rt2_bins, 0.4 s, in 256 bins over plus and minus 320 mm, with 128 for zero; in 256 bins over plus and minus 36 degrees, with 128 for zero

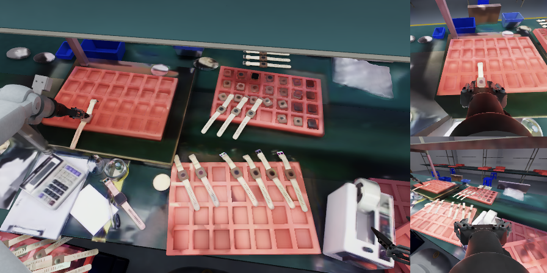R 299 -457 240, 78 27 -56, 36 -93 4, 101. L 631 554 116, 50 -5 -87, -10 -99 0, 45. Camera 118 3 877, 52 6 -85, 11 -99 0

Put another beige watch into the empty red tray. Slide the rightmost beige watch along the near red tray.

0 128 128 128 128 128 128 0 122 129 137 128 127 128 139
